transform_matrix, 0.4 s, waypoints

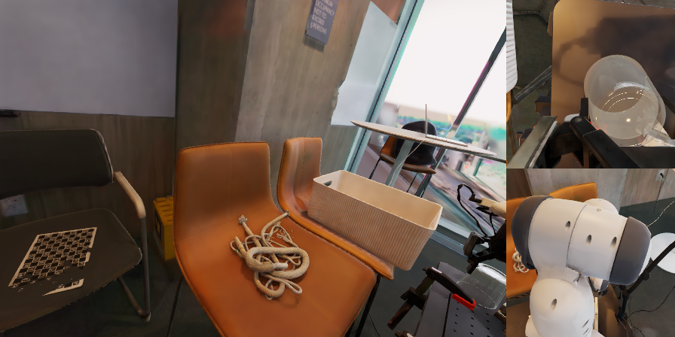R 264 -182 63, -1 2 -100, -99 -16 0, 66. Camera 387 553 410, 68 -62 -38, -61 -77 17
matrix: 0.164 -0.986 -0.007 0.264 -0.986 -0.165 0.018 -0.182 -0.019 0.004 -1.000 0.063; gripper: 0.066

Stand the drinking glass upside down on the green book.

matrix: 0.175 -0.985 -0.005 0.290 -0.985 -0.175 0.009 -0.192 -0.010 0.003 -1.000 0.212; gripper: 0.025
